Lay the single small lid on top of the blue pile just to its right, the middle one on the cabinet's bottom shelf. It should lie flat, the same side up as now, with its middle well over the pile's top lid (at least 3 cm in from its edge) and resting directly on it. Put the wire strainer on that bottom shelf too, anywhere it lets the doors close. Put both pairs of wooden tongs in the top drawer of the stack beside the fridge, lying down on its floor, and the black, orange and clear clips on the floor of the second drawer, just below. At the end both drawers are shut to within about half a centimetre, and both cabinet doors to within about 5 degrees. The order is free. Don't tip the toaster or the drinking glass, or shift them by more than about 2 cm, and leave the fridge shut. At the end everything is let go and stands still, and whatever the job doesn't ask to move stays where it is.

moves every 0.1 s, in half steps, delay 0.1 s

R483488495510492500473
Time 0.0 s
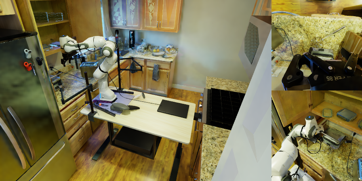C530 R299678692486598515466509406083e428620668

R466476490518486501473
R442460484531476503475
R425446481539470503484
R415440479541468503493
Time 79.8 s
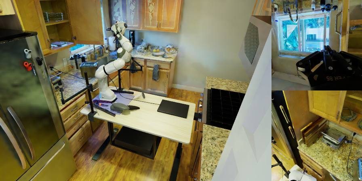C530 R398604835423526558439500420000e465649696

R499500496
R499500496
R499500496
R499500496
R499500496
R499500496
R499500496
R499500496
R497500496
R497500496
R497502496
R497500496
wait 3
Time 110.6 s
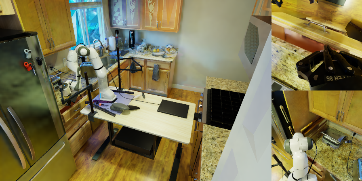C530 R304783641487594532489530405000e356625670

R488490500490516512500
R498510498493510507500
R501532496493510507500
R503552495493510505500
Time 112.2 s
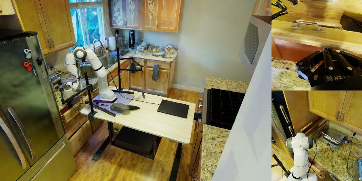C530 R304793640483596521471515406000e348631669

R597506462481512483500
R591506463483512485500
R576506472487510486500
R569504475488508488500
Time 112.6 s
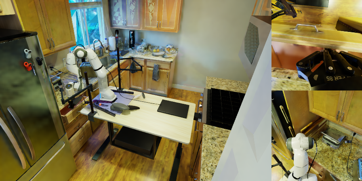C530 R311793636487598515469510406000e349630669

R561504479490508490500
R557504479490508490500
R557504479490510490500
R557504479490510490500
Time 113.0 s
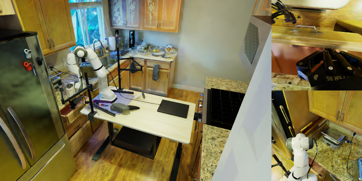C530 R315793635490599512468508406000e350630670

R559504479490508490500
R556504482492508489500
R552504484494508491500
R546504486496506491500
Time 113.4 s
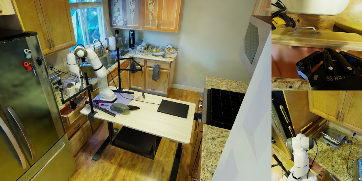C530 R318794634492599509466506406000e350630670

R541504489497504492500
R539504489497504492500
R537504489497504494500
R537504489497504494500
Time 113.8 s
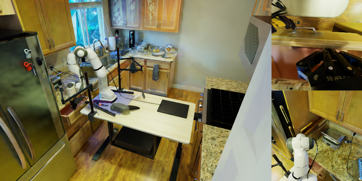C530 R318794633493599508465505406000e350629670

R537504489497504494500
R537504489497504494500
R517474495499502494500
R498444500499500496500
R475412496499510496540
R455384500500520498540
R449378497497534494540
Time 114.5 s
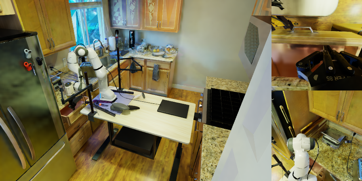C530 R315788630496600505462503408006e353627673

R454382494495542493533
R461390489492546489525
R464398482490548488516
R468398479485548486508
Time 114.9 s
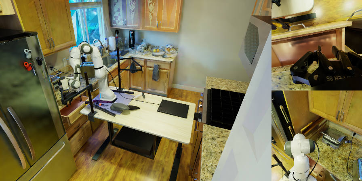C530 R307774628499600501445500416035e363621676

R469396477481548485500
R475390476477544484500
R482386477473542485500
R488382478467538484500
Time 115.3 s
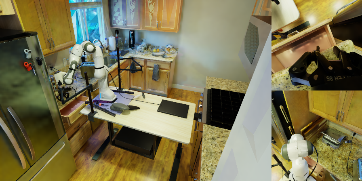C530 R298758623504599488424495435044e373617676

R494380477463536484500
R500378478459534487500
R502378479457532487500
R505378481455530488500
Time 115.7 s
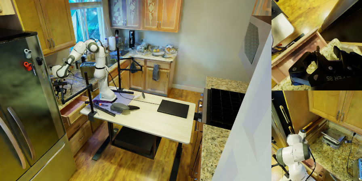C530 R294744620506595471413491451044e381615675

R507378482453530488500
R507376481452530490500
R506376477450530491500
R506376475450528491500
